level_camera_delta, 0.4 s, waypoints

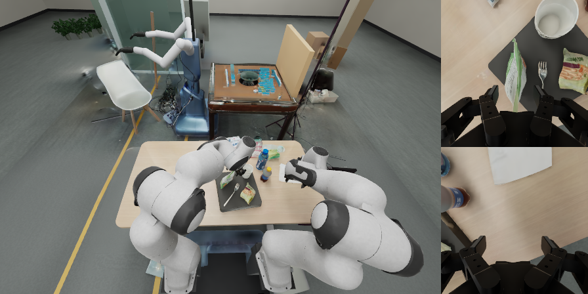R 477 921 470, 0 100 0, 91 0 -41, 85. L 97 897 538, -16 98 10, 81 19 -55, 55. Camera 1106, 2 78 63, 100 -3 0

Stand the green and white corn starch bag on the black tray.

R500500500500500500501 L499426495498500497499
